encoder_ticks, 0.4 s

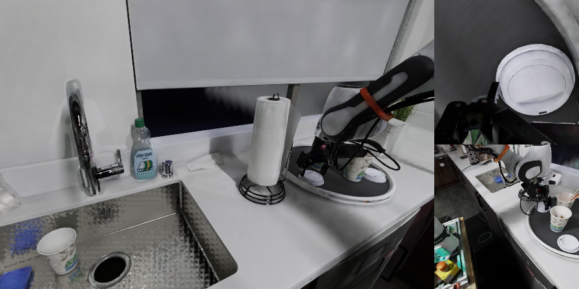R joints -12 26 6 -116 -6 150 8, 633 -60 40, 13 -2 -99, 18 98 1, 88. Camera 143 553 461, 83 -36 -42, -37 -93 5
1915,2345,2120,728,1984,3759,2144,88

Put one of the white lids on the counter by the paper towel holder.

1921,2353,2114,728,1977,3768,2151,88
